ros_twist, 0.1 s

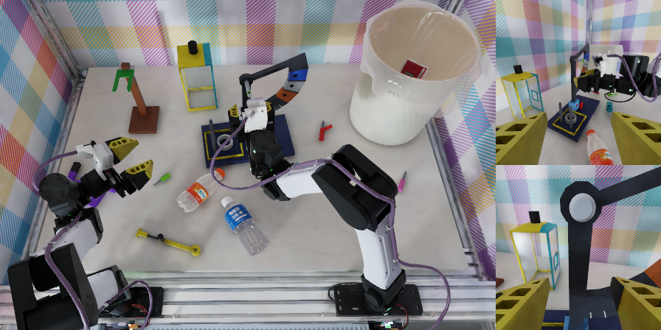R 452 -5 183, 98 17 3, 17 -98 3, 60. L 277 237 240, 61 -79 7, -79 -61 1, 63. Camera -166 -6 948, 50 1 -87, -1 -100 -1

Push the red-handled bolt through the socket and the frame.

right_twist: {linear: {x: -0.060, y: -0.112, z: -0.032}, angular: {x: -0.13, y: 0.46, z: -0.05}}
right_gripper: {position: 0.061}
left_twist: {linear: {x: 0.000, y: 0.000, z: 0.000}, angular: {x: 0.00, y: 0.00, z: 0.00}}
left_gripper: {position: 0.063}
